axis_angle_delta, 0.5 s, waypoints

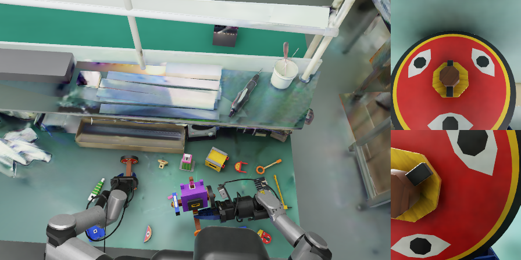R 244 35 208, -20 98 3, 55 14 -82, 21. L 446 383 59, 71 7 -71, -11 99 -2, 48. Camera 57 56 1356, 45 1 -89, 6 -100 2

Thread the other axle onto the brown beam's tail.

right position: 0.0 0.0 0.0; gripper: 0.6
left position: 0.3 0.0 -0.1; rotation: -0.02 -1.00 -0.04 0.2; gripper: 4.4
